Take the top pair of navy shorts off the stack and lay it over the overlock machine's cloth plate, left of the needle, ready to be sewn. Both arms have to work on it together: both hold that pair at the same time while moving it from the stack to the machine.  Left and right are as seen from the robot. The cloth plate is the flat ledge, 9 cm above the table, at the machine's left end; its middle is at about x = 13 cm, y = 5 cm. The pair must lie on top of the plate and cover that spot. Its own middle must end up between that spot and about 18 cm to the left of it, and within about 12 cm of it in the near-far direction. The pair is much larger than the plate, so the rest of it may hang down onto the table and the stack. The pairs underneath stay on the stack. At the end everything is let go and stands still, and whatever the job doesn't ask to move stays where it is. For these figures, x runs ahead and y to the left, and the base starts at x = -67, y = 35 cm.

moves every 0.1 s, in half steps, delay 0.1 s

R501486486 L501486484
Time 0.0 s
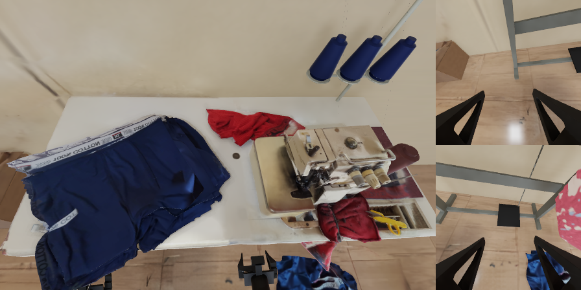C560 R550717257503559581599485507089e552689103 L404719248487561578599516504089e421689096 E500531

R503460476 L504470466500500498500
R502434454502500502500 L505446438
R505418440502502504500 L508438416500500496500
R503404440504502504494 L511430410502502494493
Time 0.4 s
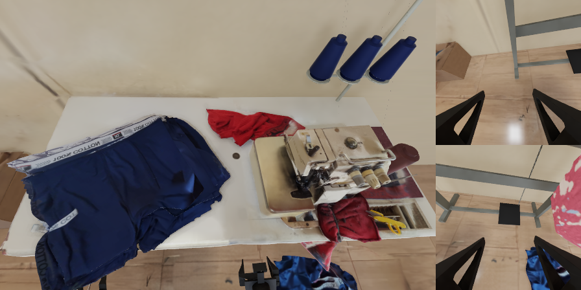C560 R550707249503560580599487507089e553688098 L404709239487560579599515506089e421688089 E500531

R499402444502500504494 L510428412500502494493
R496396456502500504494 L512418425500500494493
R498392466504500504500 L513408435
R493384480504500504495 L515400451502502496495
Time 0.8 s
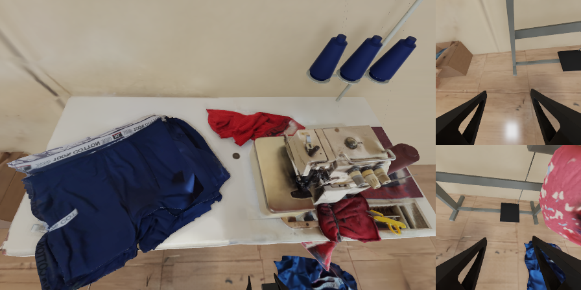C560 R549690238500560580599492506081e557687091 L405693224488560579599512506080e419686076 E500531

R497382486502500502500e750430551 L514400457500502496500
R503414490e734428554 L507436478500502498500
R495388488e738412576 L505422480498502500500e275438511
R491354490498498500500e731400600 L511388479498502498500e266426534
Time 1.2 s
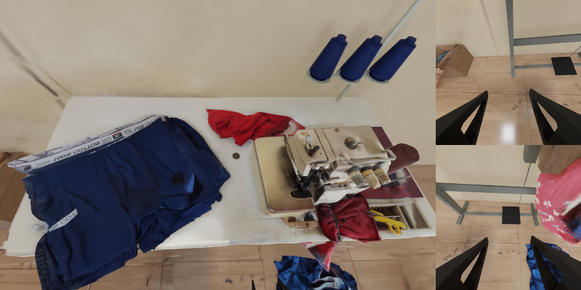C560 R549680237500559581600494505077e573683094 L406681221490558581599507507077e407683074 E500531

R489332489496500502494e718392619 L519354481498504496494e257410560
R491358490496500500494e695394608 L517378483496504498494e285412557
R489344489496498500500e664400617 L521358485498504498500e298410578
R487332489496500500500e628412621 L523342485e309406596
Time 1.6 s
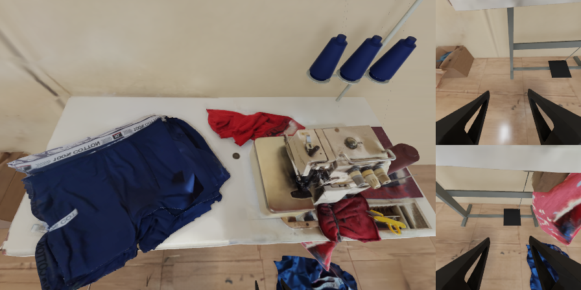C560 R548667237498560580600496505071e592675104 L407668220491557581600505507071e387677078 E500531

R490360492e591432597 L521370485e334408584
R488356495504496500500e562428575 L521356487498504498500e368402581
R492400500502498498500e524438535 L517392489e389386550
R492406506506498502494 L516382495500504500494e420386546
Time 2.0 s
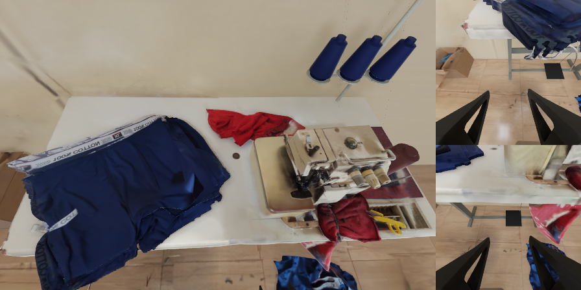C560 R546645236496560580600497507071e603665115 L409650219494558581600501507071e369665087 E500531

R492440504498502500494 L508422496500502502494e439388519
R490418505504500504500 L510414501
R492434506500504502500 L508444496
R485420521504500504500 L515426513500502496500e471410529
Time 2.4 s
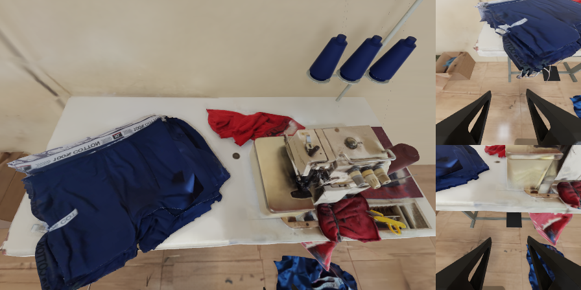C560 R544636237495560580600499507065e603656117 L410636219493557582600503506065e359648092 E500531

R487436519498504500500 L511446513e457394520
R482416531504500502500 L511422525e484424535
R487434521500504500500 L497440518
R480442533498504500494 L520450533498500496494e500436538
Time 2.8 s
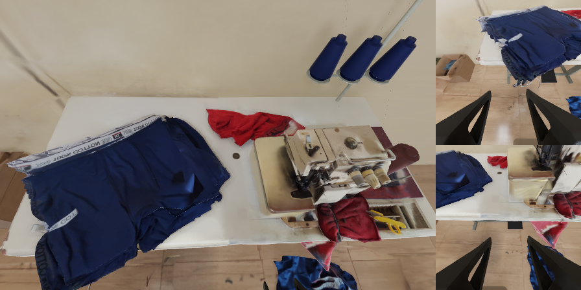C560 R542627241494560580600500507065e599647121 L411626222493557582600502507065e356636097 E500531

R476444547500504500494 L526450549498502496494e483418559
R469444556 L507436562
R473440565 L506442570
R472450569 L522466569e583540566
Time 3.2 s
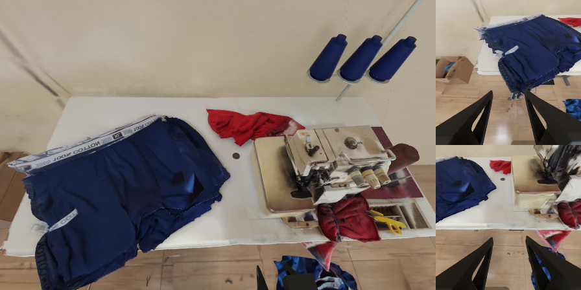C560 R537622250495562579600500506059e593641129 L414617233494557582600501506059e361631107 E500531

R472464571 L530484574e598558573
R470472571502502500495 L530492580496500496494e580540580
R470476571502502500495 L528488582498500496494e552514585
R470472571e468484572 L524484579e524494583
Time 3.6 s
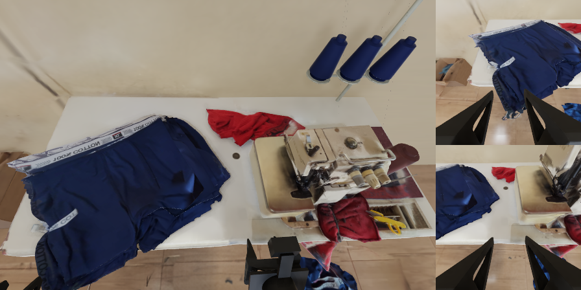C560 R532620263496562578600500505054e588637141 L420617247496559581600499506053e373636119 E500531

R482472545e483492549 L510486547e505494552
R482474547e495484552 L510492547e497488554
R475482555e501476562 L515498557e495482562
R475482565 L519498567496502502500e492474574
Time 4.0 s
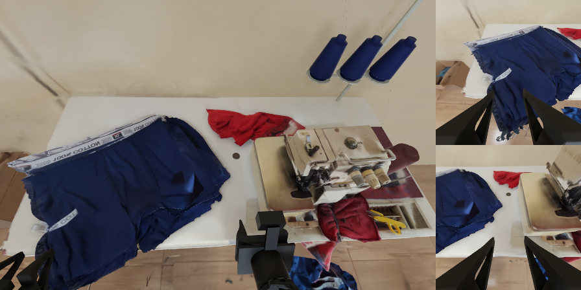C560 R526621272496563578600500506054e584634149 L422617257496559580600499506053e375633130 E500531

R489468550 L508484548e483472557
R492470540506502500494e519466549 L504484540502500500494
R482478535504500502494e527460549 L502494534500498502494
R490482536 L508504532e476470539
